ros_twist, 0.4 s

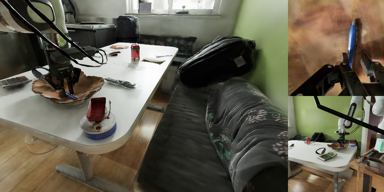R 438 27 34, -3 -2 -100, -99 -13 3, 28. Camera 263 -514 307, 66 56 -50, 65 -76 3

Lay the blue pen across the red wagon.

twist: {linear: {x: 0.001, y: -0.001, z: 0.001}, angular: {x: -0.01, y: 0.00, z: -0.01}}
gripper: {position: 0.029}
